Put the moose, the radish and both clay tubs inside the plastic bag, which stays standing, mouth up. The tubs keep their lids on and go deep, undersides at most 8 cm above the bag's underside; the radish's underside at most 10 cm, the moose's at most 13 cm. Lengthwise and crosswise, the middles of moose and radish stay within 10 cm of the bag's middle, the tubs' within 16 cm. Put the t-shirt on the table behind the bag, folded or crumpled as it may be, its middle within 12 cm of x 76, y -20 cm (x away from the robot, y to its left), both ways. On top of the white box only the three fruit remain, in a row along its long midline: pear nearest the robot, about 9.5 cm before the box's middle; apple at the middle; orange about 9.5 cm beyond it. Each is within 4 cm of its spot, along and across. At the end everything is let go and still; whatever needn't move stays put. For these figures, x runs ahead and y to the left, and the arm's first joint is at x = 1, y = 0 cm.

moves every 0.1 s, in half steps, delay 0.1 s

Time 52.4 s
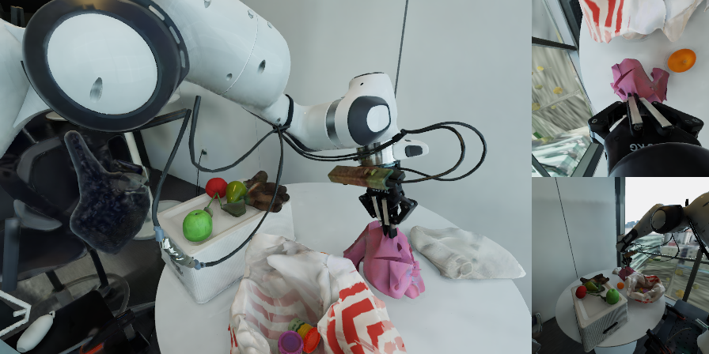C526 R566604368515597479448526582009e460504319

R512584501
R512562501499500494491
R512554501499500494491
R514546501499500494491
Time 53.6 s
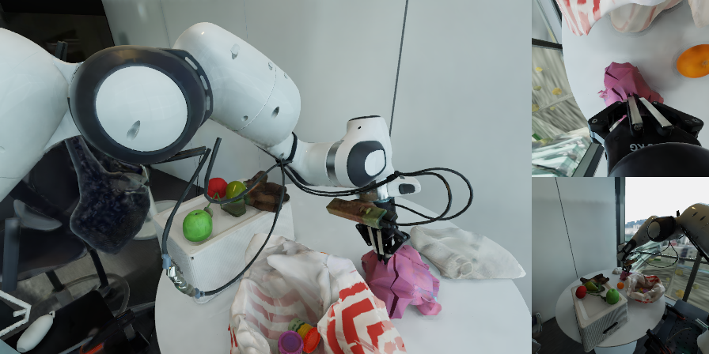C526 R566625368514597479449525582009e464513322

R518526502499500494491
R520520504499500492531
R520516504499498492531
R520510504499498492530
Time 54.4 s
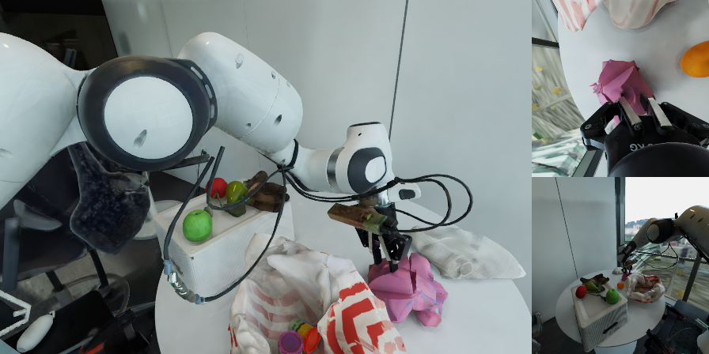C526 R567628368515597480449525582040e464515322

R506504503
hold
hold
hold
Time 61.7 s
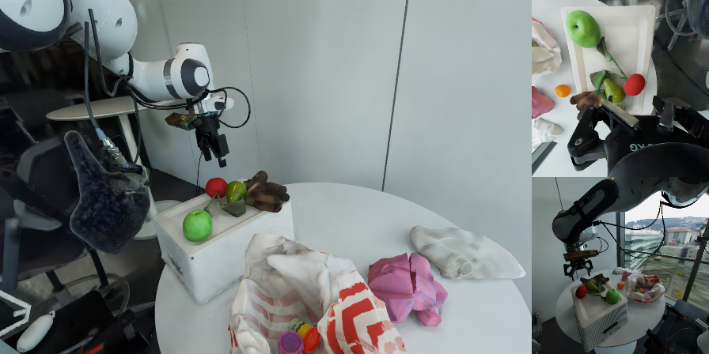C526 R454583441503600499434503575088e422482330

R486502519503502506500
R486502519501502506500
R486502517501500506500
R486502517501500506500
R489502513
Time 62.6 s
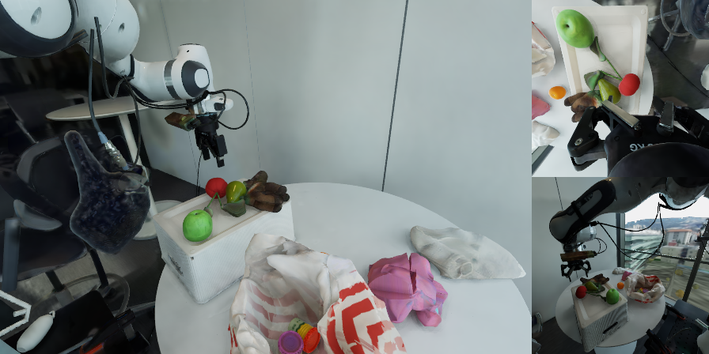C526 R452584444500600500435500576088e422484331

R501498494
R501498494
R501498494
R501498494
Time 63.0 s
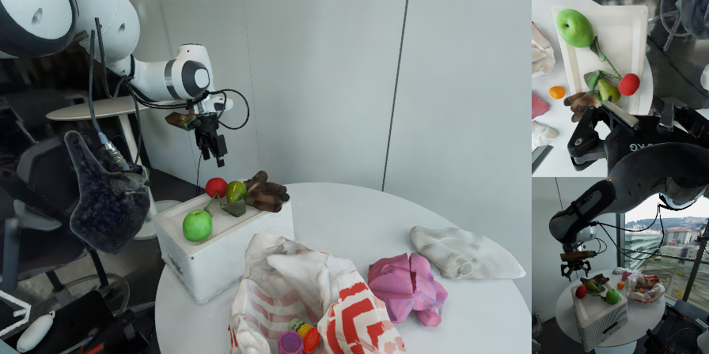C526 R452584444500600500435500576088e422484332

R502498496
R502498496
hold
hold
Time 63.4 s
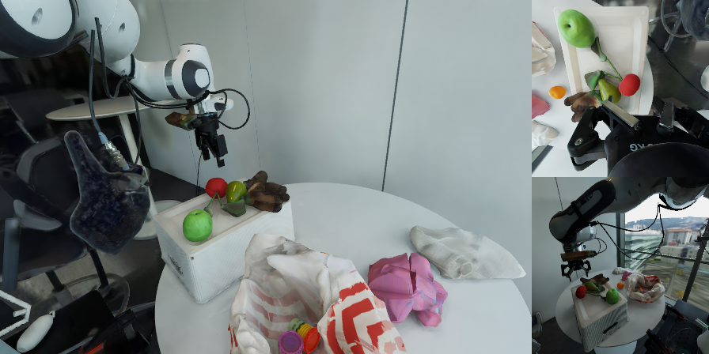C526 R453584443500600500434500575088e423484332

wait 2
R496528500500510500500
R494558501500518500500
R492572503500524500500
R491592507502526498500
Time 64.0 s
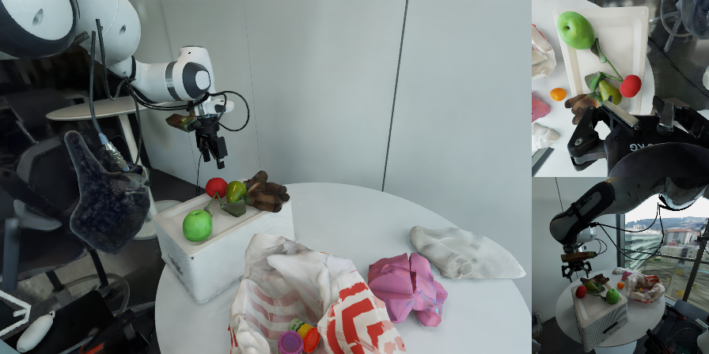C526 R453585443499600499436501577088e422484332

R491602513504528498500
R495578512506522499500
R497566510506516499500
R501554508506512499500
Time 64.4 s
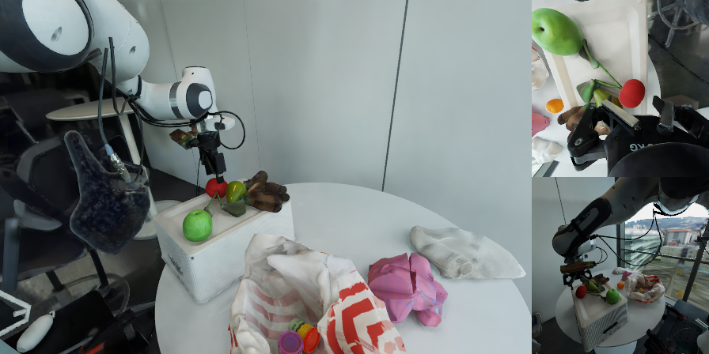C526 R451599443499600497444501583088e423488336

R501552508504508496500
R499556508504508496500
R497544508504506496460
R499532508506506497460
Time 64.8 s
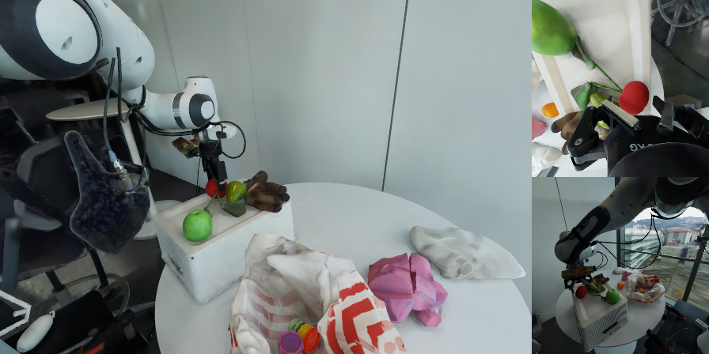C526 R451605443499600497446501584087e424491338

R501518508506506497460
R501510506506506497460
R500508504504506496460
R498510502504506496460
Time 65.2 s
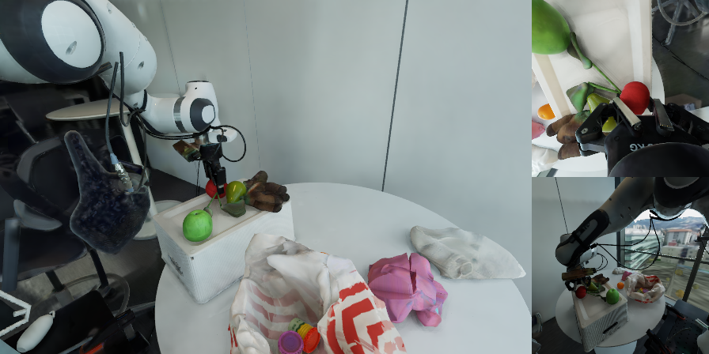C526 R451607444499600498446501584057e424492339

R498510500504504498460
R498510500502502498460
R496510500502502498460
R496510498
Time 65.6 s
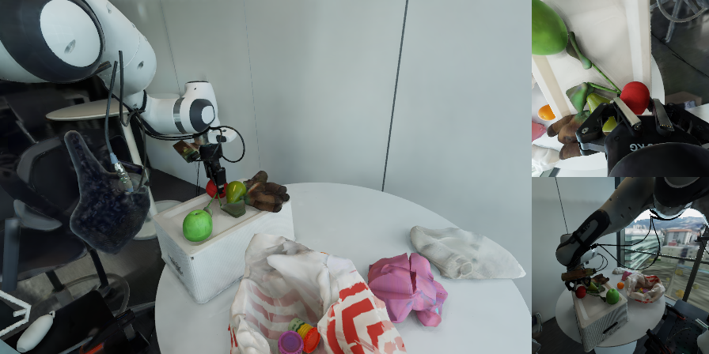C526 R452607444500600500448500585056e424491339

R496508498
R496508498
R496508498
R488498495
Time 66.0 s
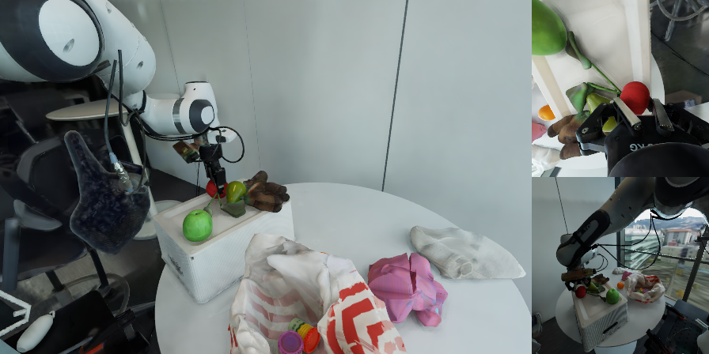C526 R452607444500600500448500586056e424491338

R480486494
R478452494
R476416494
R480380494
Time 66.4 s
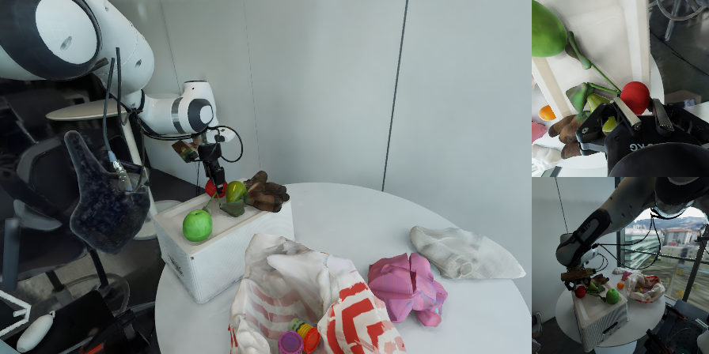C526 R451606445500600501449499586056e423490337

R487354487
R493380483
R495416486496500504490
R493456487493498505490
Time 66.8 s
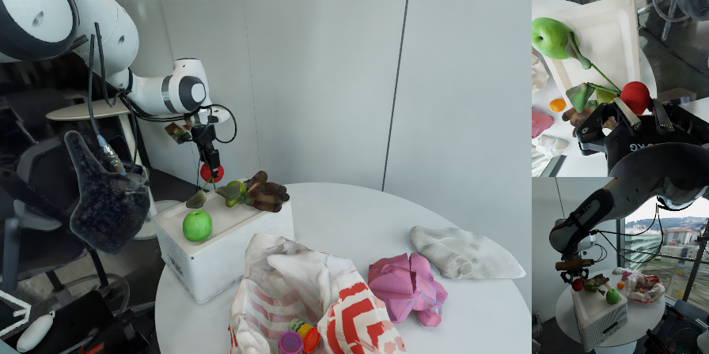C526 R450590445502600502449499586056e421485333

R493480489493498505490
R493486491493498505490
R495486493495498506490
R496484498497498506490
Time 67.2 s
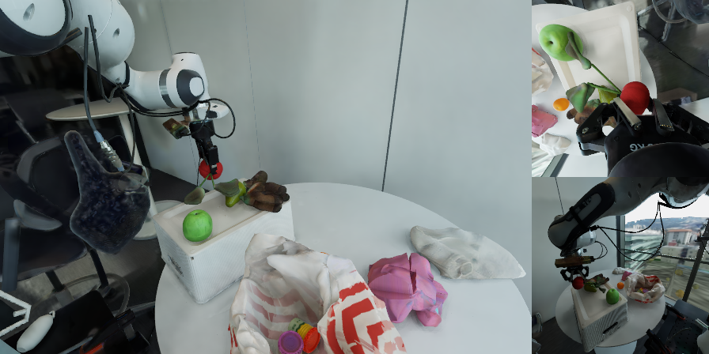C526 R449588443502600501449500586056e420483332

R500486502
R502488502
R502494500
hold
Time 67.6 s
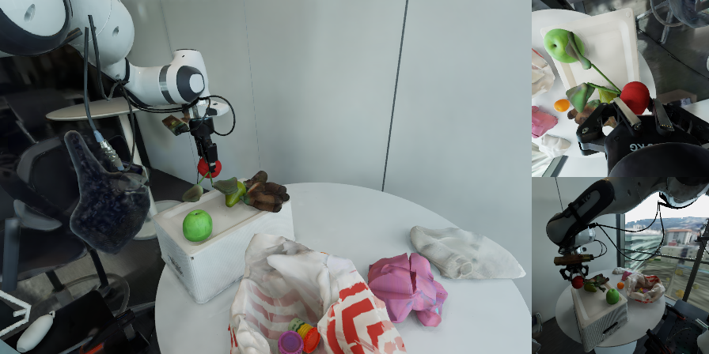C526 R449586443500600500449500586056e420483332

hold
hold
hold
hold
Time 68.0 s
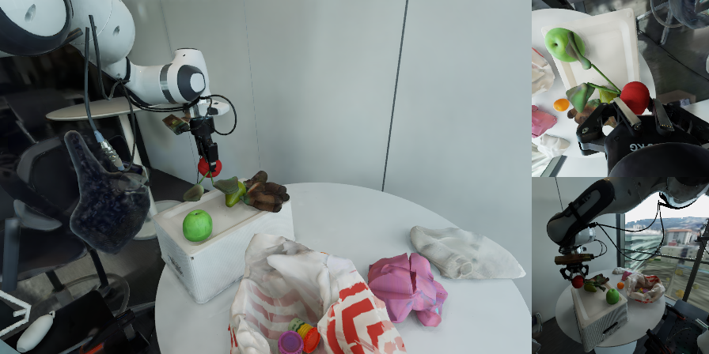C526 R449586443499600500448500585056e421483332

R509494473498494502490
R519486446496488504490
R527478422495484506490
R529470404495482508490
R526464396495480508490
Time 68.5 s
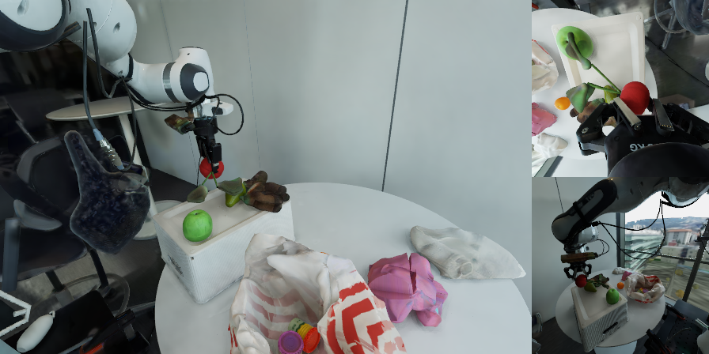C526 R452585438497600498443500582056e422482329

R522464394495480508490
R520470391495480506490
R520476391495480508490
R520480393495480508490
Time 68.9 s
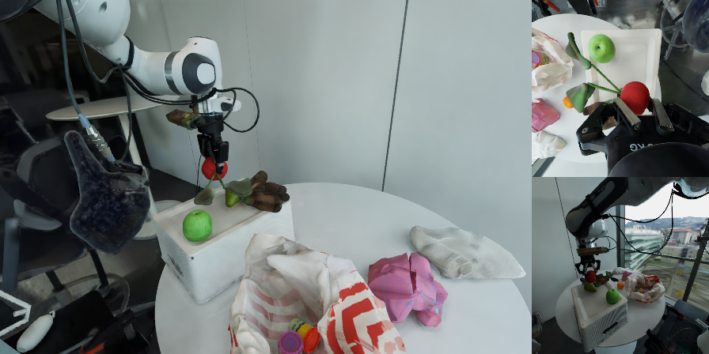C526 R456581427493600495436499577056e422477322

R522486394495480508490
R522490394497480508490
R522492396497482506490
R524494394497482506490
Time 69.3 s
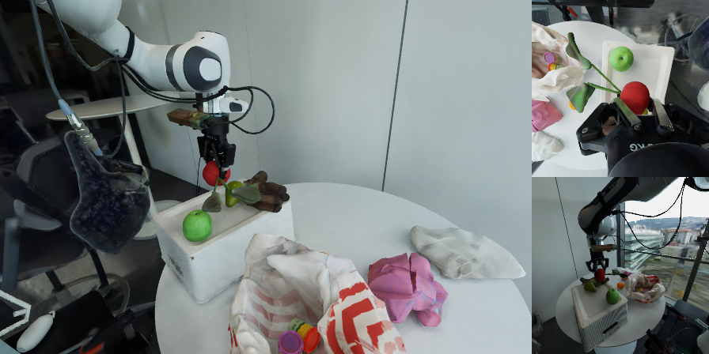C526 R461579413488599491428497569055e421472315

R526496392497482508490
R526496396497482508490
R528496396499482508490
R528496396499482508490
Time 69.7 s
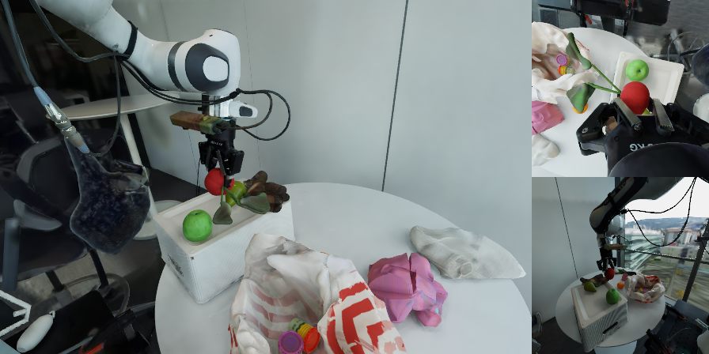C526 R465579397484598488421494561055e420469308

R525496398499482508490
R526496396499482508490
R526496396499482508490
R525496400499482508490
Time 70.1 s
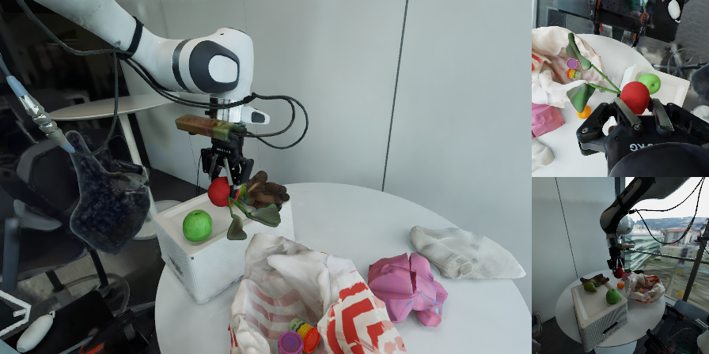C526 R470579383480597484415491552055e419467303

R525496400501482508490
R525496400501482508490
R525496400501482508490
R527496400501482508490
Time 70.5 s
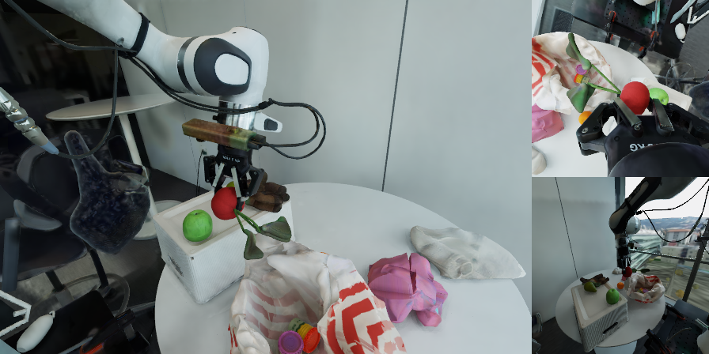C526 R475580370475595482411485543055e418466299

R529496398499482508490
R529496400499484508490
R531502400499482508490
R531510398499478508490
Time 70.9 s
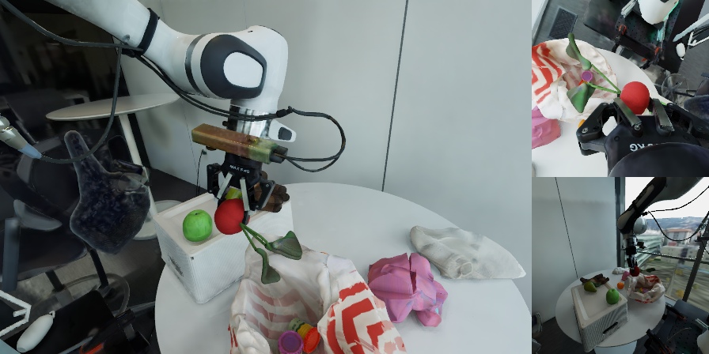C526 R479580356470593480409478535055e418465296

R531516400497478506490
R525540420497478506490
R520564440497480506490
R518578457497480506490
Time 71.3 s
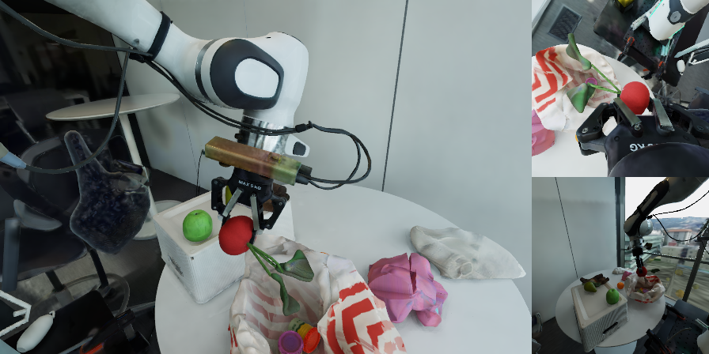C526 R482583344466591478408472526055e420465295

R520596474496486502490
R525608486496492498490
R527608490497494494490
R529610491499496492490
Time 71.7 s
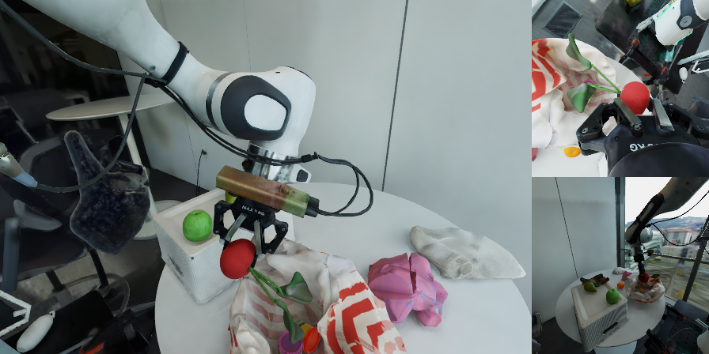C526 R481595341463589475408467520055e425468298

R531608491501498490490
R533604491501498488490
R543600490506498482490
R551594491510498477490
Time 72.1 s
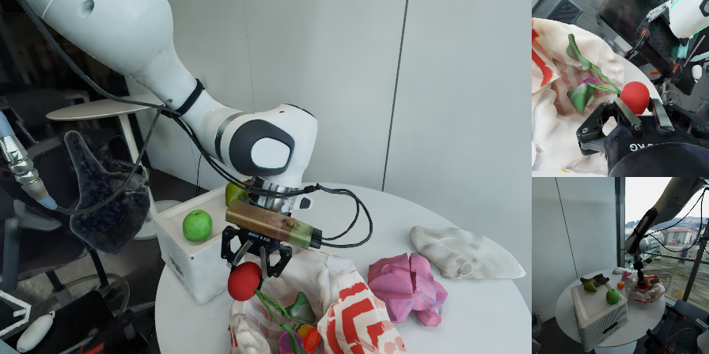C526 R483609341464590476407468519055e432471303

R551582489512498475490
R545566486510498477490
R539554488508500477490
R533544491506500478490
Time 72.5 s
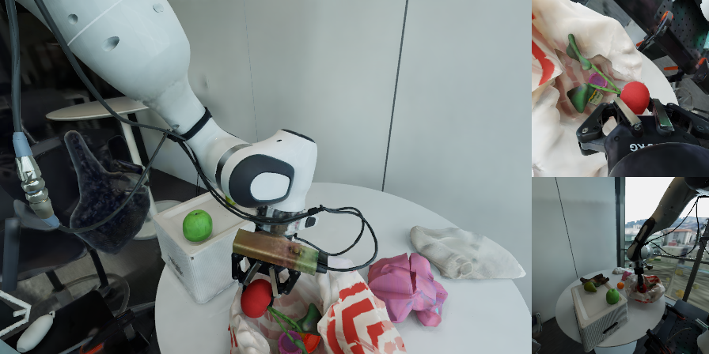C526 R488621341472594481405475518055e436474305

R529538493506500480490
R521530492503498484490
R519530490501498484490
R517532488501500486490
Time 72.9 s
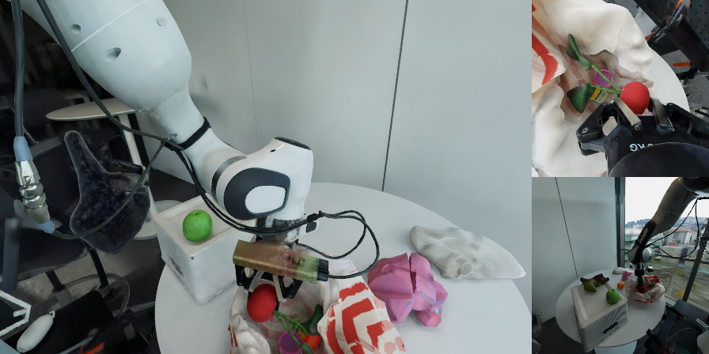C526 R491624342477596485404480518055e437475306

R517534488501500486490
R517536488501500486490
R515538487501500486490
R513536485499500488490
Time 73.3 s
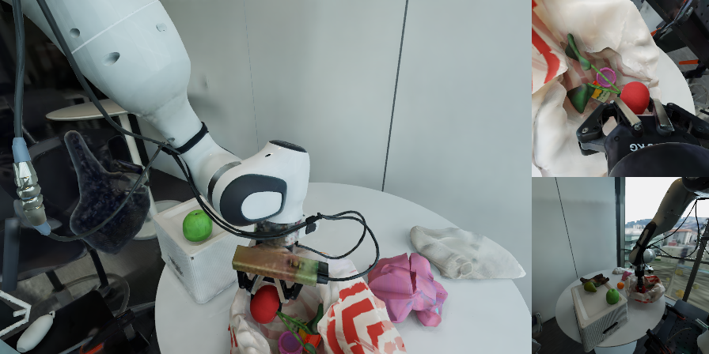C526 R492626342481597487403484517055e437475306

R509532485497500490516
R507530485497500492516
R505528484497502494516
R505526486497502494511
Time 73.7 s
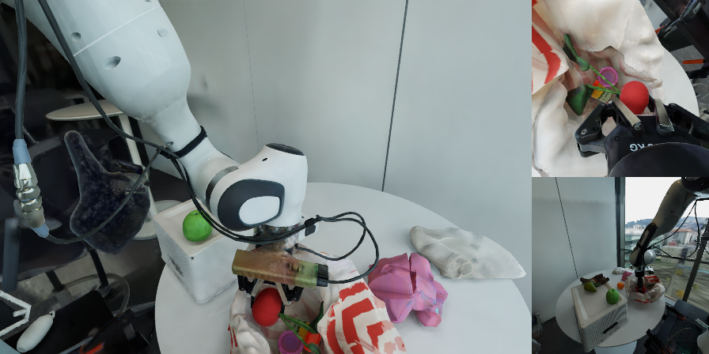C526 R493628341483598488403485517065e438475306

R511516491499502492500
R511508495499502492500
R506502499
hold
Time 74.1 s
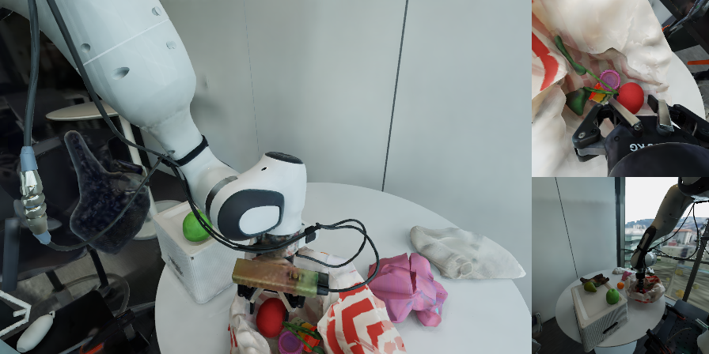C526 R494631340485598487402488517071e439477307

R498496502
R498496502
R498496500
R500494500
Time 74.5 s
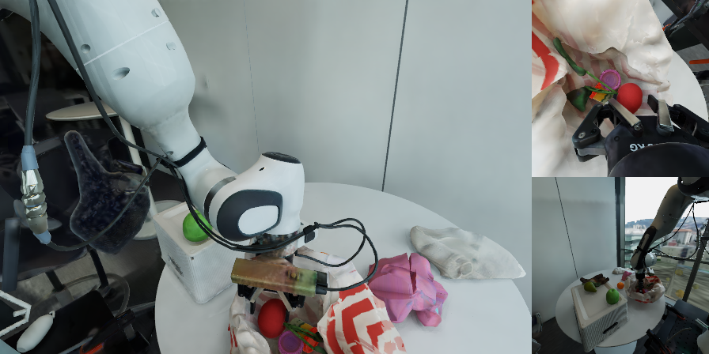C526 R494631340486598487402489518071e439477307

R500496498
R500496498
R498496500
R498496500
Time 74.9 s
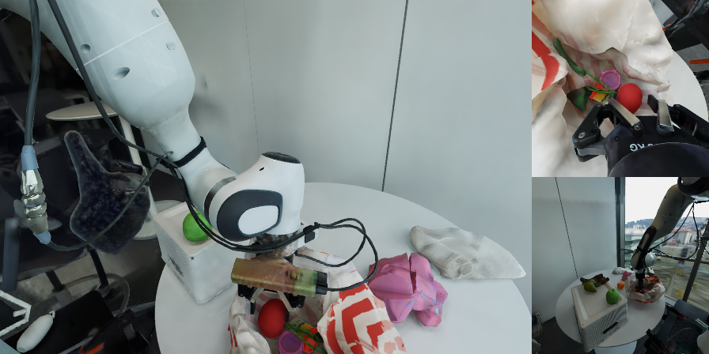C526 R494631340486598487402489518071e439477307

R498496500
R498496500
hold
hold
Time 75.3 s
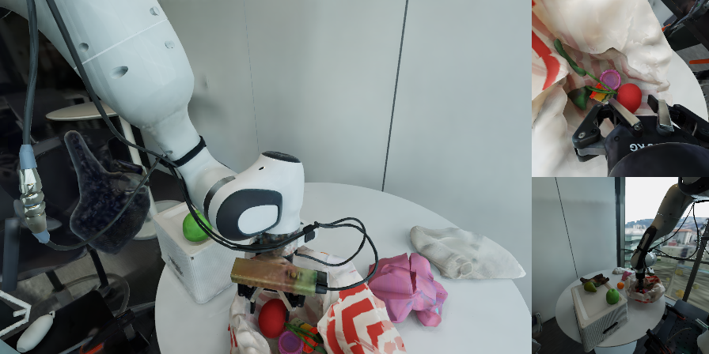C526 R494631340487598487402489518071e439476307

hold
hold
hold
R500452500
R500404500
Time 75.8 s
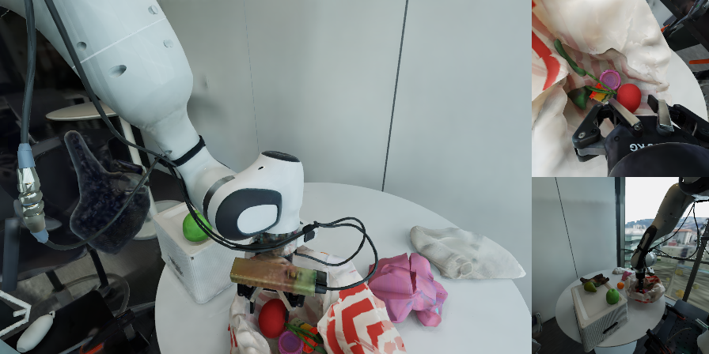C526 R494630340487598487402489518071e438476307

R498360498
R496332498
R494324503500504500500
R491328511502506496500
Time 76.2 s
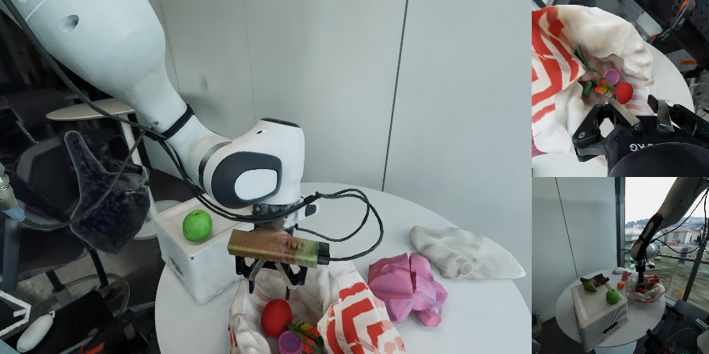C526 R495613341487598488402489518071e429470300

R490352541505510494500
R490374569507510495500
R490416589504510496500
R491452602504510498500
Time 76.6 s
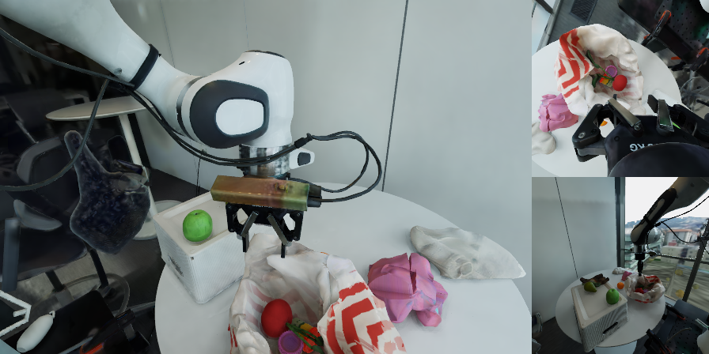C526 R494590347492599491402494521071e417464292

R493478602504508500500
R496494604504508502500
R500502608504508504500
R502508613504510504500
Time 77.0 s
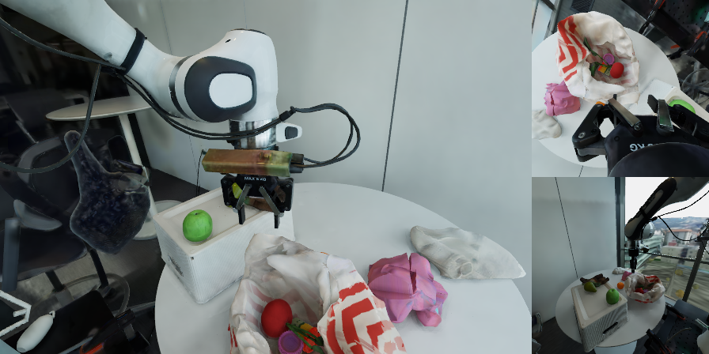C526 R492584360496600494403497523071e415464293

R503512617504510504500
R503512619504508504500
R505512617506508505500
R505512619506508505500
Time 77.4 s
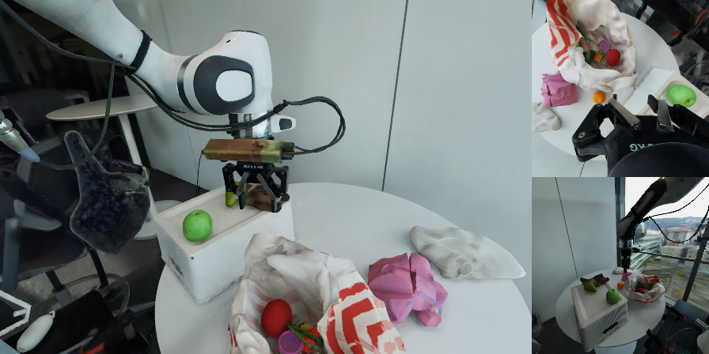C526 R491584373497600495403499526071e418466298

R505514619506508505500
R505514619506508505500
R503514621506508505500
R505514621506510505500
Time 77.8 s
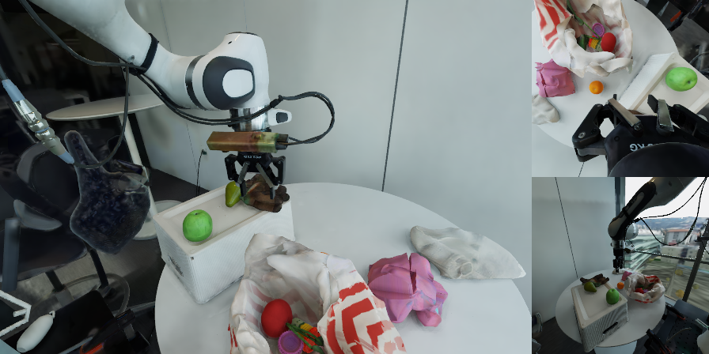C526 R491584388499600498404499528071e422468304

R505516619506508503500
R505516619506508503500
R505516619504508502500
R505516617504508502500
